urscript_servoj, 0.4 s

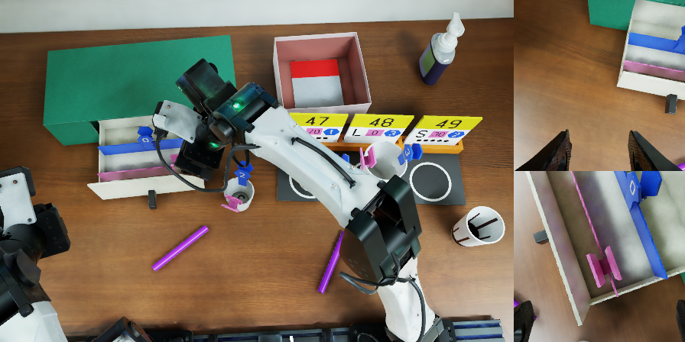R joints 43 125 116 -57 -16 -27, 356 142 152, 11 48 -87, 96 -27 -3, 87. L joints 37 52 59 -60 14 17, 212 360 241, 60 17 -78, 29 -96 1, 36. Camera 26 38 897, 35 -2 -93, -4 -100 1
servoj([0.7476, 2.1869, 2.0315, -0.9875, -0.2797, -0.4778]) # right
rq_move(30) # right
servoj([0.6450, 0.8992, 1.0306, -1.0539, 0.2388, 0.3054]) # left
rq_move(162) # left

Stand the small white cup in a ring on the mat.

servoj([0.7889, 2.0984, 1.9940, -1.0800, -0.1127, -0.0682]) # right
rq_move(28) # right
rq_move(160) # left
